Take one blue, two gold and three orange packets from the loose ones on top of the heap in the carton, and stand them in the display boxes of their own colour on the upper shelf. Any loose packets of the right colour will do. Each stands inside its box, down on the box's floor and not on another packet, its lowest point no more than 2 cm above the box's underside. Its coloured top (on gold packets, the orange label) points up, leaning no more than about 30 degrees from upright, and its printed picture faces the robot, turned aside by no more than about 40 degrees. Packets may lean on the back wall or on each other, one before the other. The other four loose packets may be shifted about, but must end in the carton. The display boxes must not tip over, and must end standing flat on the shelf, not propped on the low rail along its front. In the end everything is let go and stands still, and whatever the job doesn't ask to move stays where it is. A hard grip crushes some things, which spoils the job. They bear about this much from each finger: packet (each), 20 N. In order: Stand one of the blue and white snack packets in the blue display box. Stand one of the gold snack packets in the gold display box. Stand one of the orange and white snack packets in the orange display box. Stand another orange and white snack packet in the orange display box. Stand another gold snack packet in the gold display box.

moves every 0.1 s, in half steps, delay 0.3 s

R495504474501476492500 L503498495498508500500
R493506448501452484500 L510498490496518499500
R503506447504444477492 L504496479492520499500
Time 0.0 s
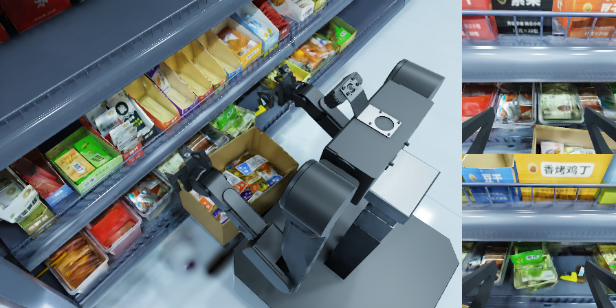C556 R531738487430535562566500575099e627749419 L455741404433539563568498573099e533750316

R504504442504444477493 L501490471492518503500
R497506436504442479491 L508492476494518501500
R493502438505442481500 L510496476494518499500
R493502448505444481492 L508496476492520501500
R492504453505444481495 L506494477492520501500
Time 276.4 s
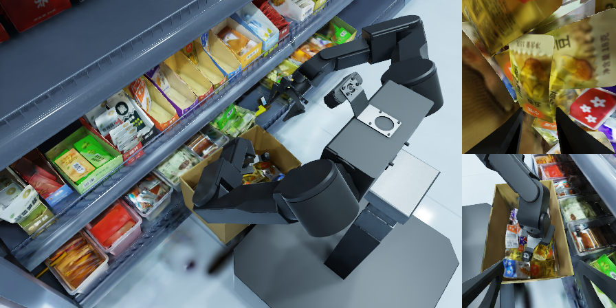C556 R536732449435561454442499581083e637677491 L506800432488598513523515404035e482721365

L507500503
L505498503
hold
hold
hold
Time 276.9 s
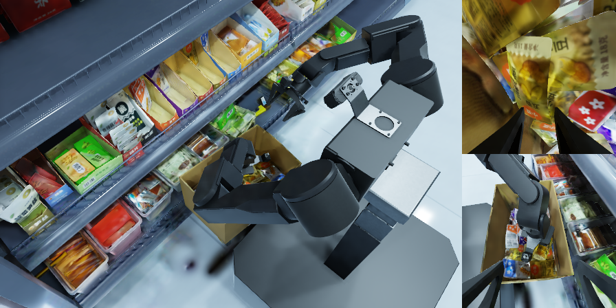C556 R536732449435561454442499581083e637677491 L506801432488599512523515404033e482721365

L498506500
L498512500
L498514500
L498512502
L498512500
L498512500
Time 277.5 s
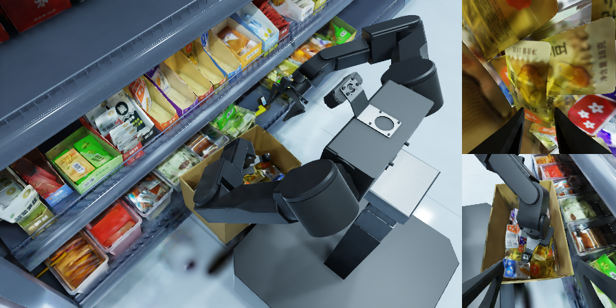C556 R536732449435561454442499581083e637677491 L507802431489599512523514404033e483721365

L498512500
L498512500
L498512500
L498512500
L498512500
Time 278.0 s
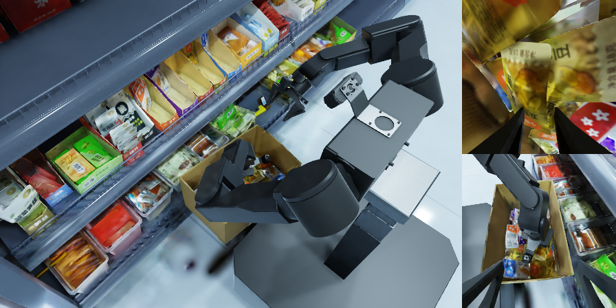C556 R536732449435561454442499581083e637677491 L507805432489599512523514404033e483721366

L498512500
L500500500
L500500500500500500500
L500498500
hold
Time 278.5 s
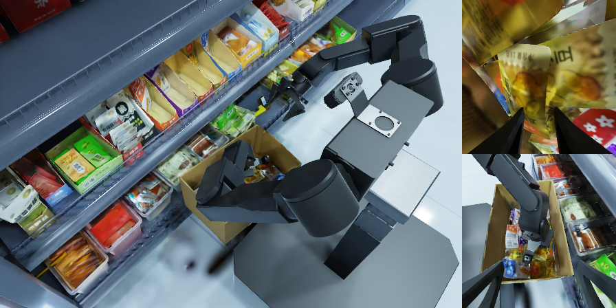C556 R536732449435561454442499581083e637677491 L507806432489599512523514404033e484721367

hold
L496498503
L497498507
L495498509
L496498511
L496498511
L496498513
L496498511
L498496511
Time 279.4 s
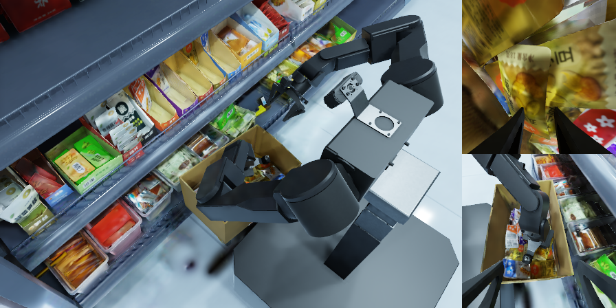C556 R536732449435561454442499581083e637677491 L507806432490599512523514404033e484721367

L497494509
L495494509
L497494509
L495496509
L497496509
L495496509
L495494509
L497494507
L500500500500500500500
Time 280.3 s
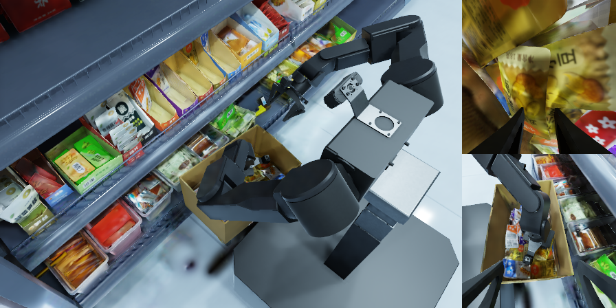C556 R536732449435561454442499581083e637677491 L507806433490599511523513404033e484721368

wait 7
L498498500507498503500
L498494500513498506500
L502492498517496505500
L505490493517498503500
L507490493519500503500
L507488493521500502500
